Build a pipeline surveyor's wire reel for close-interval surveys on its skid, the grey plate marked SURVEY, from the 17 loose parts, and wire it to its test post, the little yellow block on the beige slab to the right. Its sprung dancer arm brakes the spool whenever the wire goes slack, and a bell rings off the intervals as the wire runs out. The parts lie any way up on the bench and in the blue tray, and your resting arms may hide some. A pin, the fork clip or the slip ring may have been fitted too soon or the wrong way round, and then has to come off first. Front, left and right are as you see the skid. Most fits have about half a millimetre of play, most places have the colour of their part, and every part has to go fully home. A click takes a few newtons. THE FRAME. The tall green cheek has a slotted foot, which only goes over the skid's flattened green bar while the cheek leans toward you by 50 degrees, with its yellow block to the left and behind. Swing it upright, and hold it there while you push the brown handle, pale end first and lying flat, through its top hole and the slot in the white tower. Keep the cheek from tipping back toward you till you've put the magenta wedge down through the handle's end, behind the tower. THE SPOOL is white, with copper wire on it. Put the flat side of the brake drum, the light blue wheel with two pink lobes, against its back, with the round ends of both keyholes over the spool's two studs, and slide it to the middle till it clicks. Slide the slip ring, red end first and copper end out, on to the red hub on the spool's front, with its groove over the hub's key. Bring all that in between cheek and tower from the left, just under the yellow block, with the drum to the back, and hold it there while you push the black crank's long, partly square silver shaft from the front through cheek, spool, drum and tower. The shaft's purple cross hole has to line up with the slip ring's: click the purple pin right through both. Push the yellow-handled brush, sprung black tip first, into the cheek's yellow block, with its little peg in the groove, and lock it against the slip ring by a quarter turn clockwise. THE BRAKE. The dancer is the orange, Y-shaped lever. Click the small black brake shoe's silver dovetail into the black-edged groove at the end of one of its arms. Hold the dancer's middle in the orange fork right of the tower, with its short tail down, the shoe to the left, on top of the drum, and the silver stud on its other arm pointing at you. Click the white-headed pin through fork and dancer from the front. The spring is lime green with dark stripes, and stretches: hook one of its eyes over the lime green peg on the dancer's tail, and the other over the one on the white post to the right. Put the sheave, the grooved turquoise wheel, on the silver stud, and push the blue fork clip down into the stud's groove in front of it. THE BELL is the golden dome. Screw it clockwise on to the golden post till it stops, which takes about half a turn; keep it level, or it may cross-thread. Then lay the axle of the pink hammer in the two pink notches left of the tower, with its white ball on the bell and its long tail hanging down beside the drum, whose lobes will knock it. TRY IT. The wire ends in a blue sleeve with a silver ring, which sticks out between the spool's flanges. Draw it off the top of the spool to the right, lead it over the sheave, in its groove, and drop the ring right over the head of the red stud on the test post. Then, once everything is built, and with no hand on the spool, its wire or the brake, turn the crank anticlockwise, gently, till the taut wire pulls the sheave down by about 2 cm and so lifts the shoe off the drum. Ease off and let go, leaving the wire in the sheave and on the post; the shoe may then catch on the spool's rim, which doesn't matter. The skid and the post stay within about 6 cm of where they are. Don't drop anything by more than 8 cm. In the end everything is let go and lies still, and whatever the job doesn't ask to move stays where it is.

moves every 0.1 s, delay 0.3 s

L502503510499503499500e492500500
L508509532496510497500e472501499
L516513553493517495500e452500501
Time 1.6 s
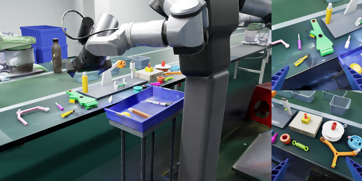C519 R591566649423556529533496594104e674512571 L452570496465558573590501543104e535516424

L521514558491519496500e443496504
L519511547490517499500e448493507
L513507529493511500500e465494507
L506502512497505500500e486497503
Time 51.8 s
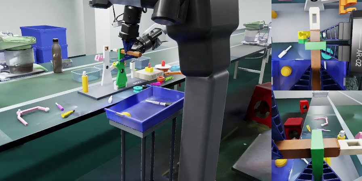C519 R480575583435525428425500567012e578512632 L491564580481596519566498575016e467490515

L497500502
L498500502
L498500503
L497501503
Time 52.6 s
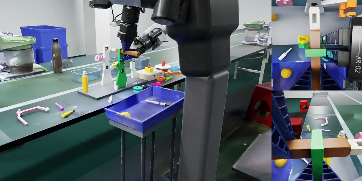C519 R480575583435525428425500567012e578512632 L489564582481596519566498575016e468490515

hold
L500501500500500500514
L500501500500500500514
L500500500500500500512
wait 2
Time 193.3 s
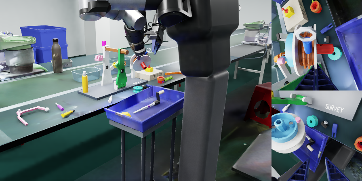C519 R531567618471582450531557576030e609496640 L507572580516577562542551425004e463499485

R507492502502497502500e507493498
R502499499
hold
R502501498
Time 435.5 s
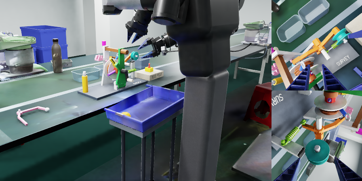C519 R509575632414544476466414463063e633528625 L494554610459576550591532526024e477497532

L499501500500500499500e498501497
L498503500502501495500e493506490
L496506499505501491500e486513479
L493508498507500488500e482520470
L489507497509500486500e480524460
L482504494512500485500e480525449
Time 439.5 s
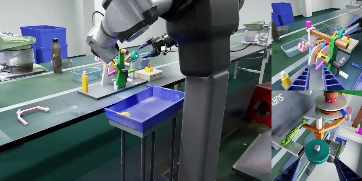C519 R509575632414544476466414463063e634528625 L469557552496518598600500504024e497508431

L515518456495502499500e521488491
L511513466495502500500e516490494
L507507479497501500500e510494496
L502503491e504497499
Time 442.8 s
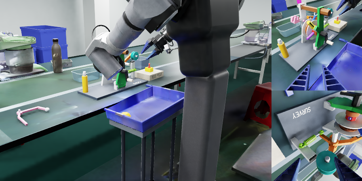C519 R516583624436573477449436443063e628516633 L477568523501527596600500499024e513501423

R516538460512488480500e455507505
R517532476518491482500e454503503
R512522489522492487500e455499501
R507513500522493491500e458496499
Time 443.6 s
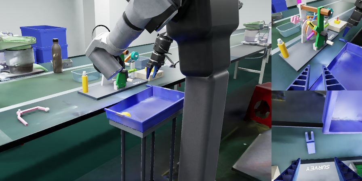C519 R525606604478597502444489418063e598520635 L477568523501527596600500499024e513501423

hold
R502501499
hold
hold
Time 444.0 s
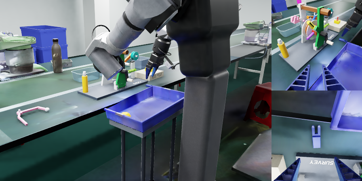C519 R524606606478597514445500416063e592518634 L477568523501527596600500499024e513501423

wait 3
R499505501500500500482
R498509502500500500482
R498512501500500499479
R498513501500500499487
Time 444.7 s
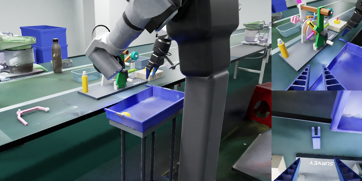C519 R524606606478597514446500416060e592518634 L477568523501527596600500499024e513501423

R498513501500500500493e495499499
R498513502e495498499
R497512503
R497512502
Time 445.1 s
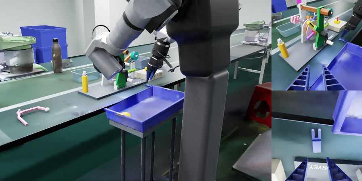C519 R523612607479597514445500416035e590520633 L477568523501527596600500499024e513501423

R498513501
R497513501
R498508501
R500503500499499500466
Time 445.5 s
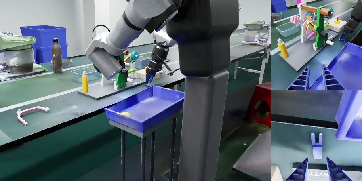C519 R522616608478597514445500416035e589521632 L477568523501527596600500499024e513501423

R500501499499499500466
R501501501500500499480
R501500500500500500484
R501500500500500500484
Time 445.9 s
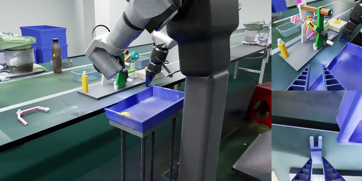C519 R521618608478597514446500416017e589522632 L477568523501527596600500499024e513501423

R501501500500500500484
R500495500
R500488500
R498484500
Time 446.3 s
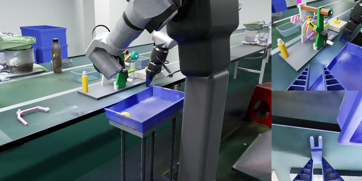C519 R522618608478597514446500416017e589522632 L477568523501527596600500499024e513501423

R497485500
R498485500
R498484501
R498483501
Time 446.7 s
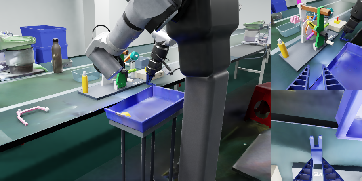C519 R522614608479597514446500416017e589519633 L477568523501527596600500499024e513501423

R498485501
R498491500e496490502
R498496500e495493501
hold
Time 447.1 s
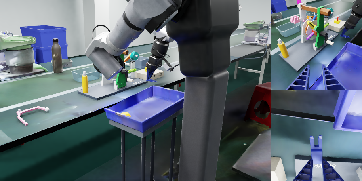C519 R522609608479597514446500416017e589517634 L477568523501527596600500499024e513501423

hold
hold
R498498499499499501490e503500501
R495496495495496504490e515502503
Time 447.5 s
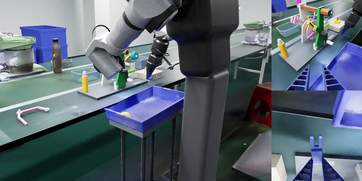C519 R522607608479597514446500416017e589515635 L477568523501527596600500499024e513501423

R492492493491493509490e532504505
R491484497490490514490e545503506
R490475504492488518490e553500504
R490468512496488520490e554496501
R494464517501489520490e550493498
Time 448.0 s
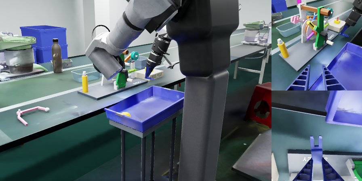C519 R519603606466594500457485411017e600515636 L477568523501527596600500499024e513501423

R498464518505490518490e544490496
R500469515506491514490e533489496
R501480510504494509490e519492497
R501492504502498503490e508497499
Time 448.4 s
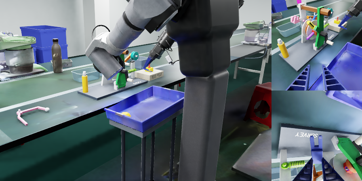C519 R516591611444582492477475406017e618513637 L477568523501527596600500499024e513501423

hold
hold
hold
hold
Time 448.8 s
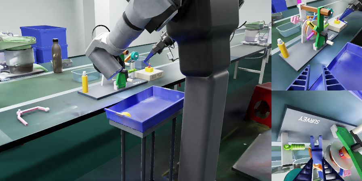C519 R516584614436577492486478403017e626510635 L477568523501527596600500499024e513501423

R498500497500499501490e501503499
R496499489499496504490e503507497
R494496478499493508490e506513495
R493493470499491511490e509518492
R492488463499488514490e512523488
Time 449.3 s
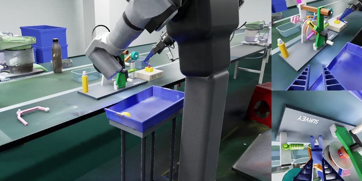C519 R515584612434575490489478403017e627513635 L477568523501527596600500499024e513501423

R491482463499489518490e515526484
R492476466500491521490e519527480
R496470471503493523490e523527475
R499464480505496525490e526526470
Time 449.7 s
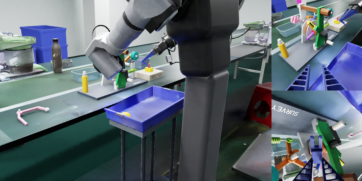C519 R511578598423559478510477403017e632521630 L477568523501527596600500499024e513501423

R503461490507500526490e528523466
R508461502509505526490e529519463
R514462510511509524490e530515461
R519464517512512521490e529511459
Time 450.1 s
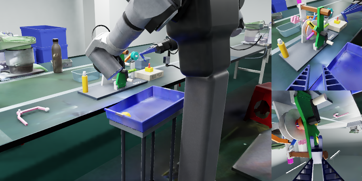C519 R510563589408530476523493403017e641531618 L477568523501527596600500499024e513501423

R522468521514513518490e526506460
R524473522515514515490e523501464
R524478521513514511490e520498468
R522483518511512508490e516497473
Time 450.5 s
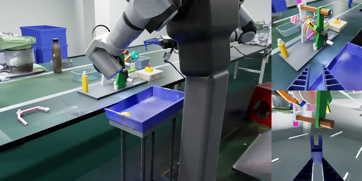C519 R517548595400501493507518402017e652536603 L477568523501527596600500499024e513501423

R518487513509509506490e511497479
R511493508505506503490e506498488
R504497503e502499495
hold
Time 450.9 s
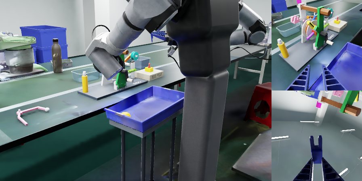C519 R526540602401487509487534407017e659535592 L477568523501527596600500499024e513501423

hold
hold
hold
R499501504500501501490e498503501
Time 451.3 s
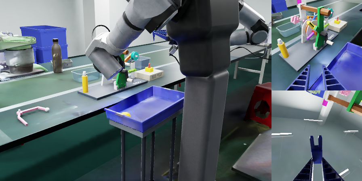C519 R527539603402486511484535408017e659536589 L477568523501527596600500499024e513501423

R496504515498504504490e492512498
R491509527496509507490e483523494
R487515536493513509490e473532491
R483520539492515510490e465536489
R479525537491516510490e456537488
R475529531489516510490e450535488
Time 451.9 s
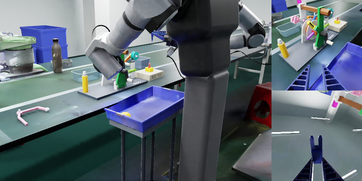C519 R525541611405479522473530409017e655542588 L477568523501527596600500499024e513501423

R472531523489515508490e448530489
R470530514490513505490e449523489
R470526506492510503490e454517490
R475520499494507502490e464511493
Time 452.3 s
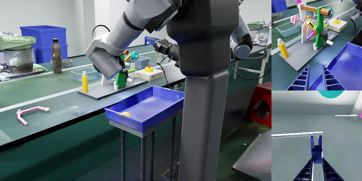C519 R516551626417471547448511415017e637556582 L477568523501527596600500499024e513501423

R484512498496504501490e478505496
R493505498e492502499
hold
hold
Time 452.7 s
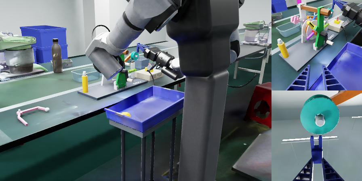C519 R505561629426473562436499423017e621563579 L477568523501527596600500499024e513501423

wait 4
R499503501
R498506502
R498506502501500500490
R499505501
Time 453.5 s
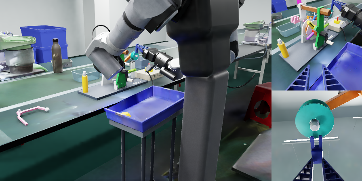C519 R505561629426473562436499423017e619563579 L477568523501527596600500499024e513501423

R499505500
R499505499
R499505499
R500505499
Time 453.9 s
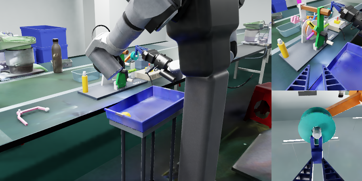C519 R505564630426473562436500423017e617563580 L477568523501527596600500499024e513501423

R500504500
R499503500
R499503500
R500503500e498499507
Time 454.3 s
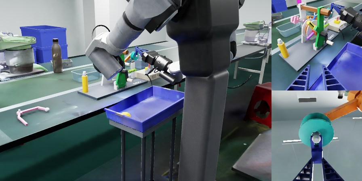C519 R504566630426473562436500423017e616563580 L477568523501527596600500499024e513501423

R500503499e498499508
R499503499
R499504500
R500504500
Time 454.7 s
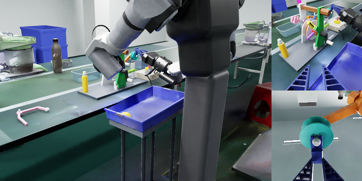C519 R504567630426473562436500423017e616563581 L477568523501527596600500499024e513501423

R500503499
R500503499
R500503500
R499502500
